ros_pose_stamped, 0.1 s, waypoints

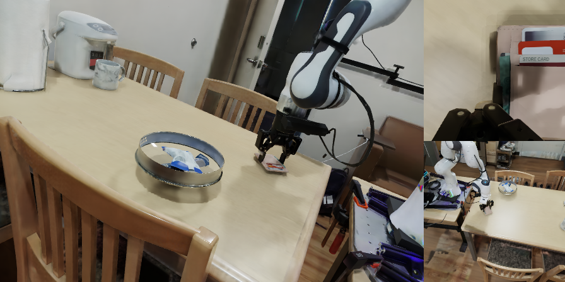R 390 -144 16, -2 0 -100, 77 64 -2, 70. Camera 295 729 363, 31 -88 -37, -87 -42 27
pose: {position: {x: 0.3902, y: -0.1436, z: 0.0158}, orientation: {x: -0.425, y: -0.905, z: 0.005, w: 0.007}}
gripper: {position: 0.0696}

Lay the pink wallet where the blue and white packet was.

pose: {position: {x: 0.4652, y: -0.1321, z: 0.0539}, orientation: {x: -0.424, y: -0.905, z: 0.000, w: 0.000}}
gripper: {position: 0.0600}
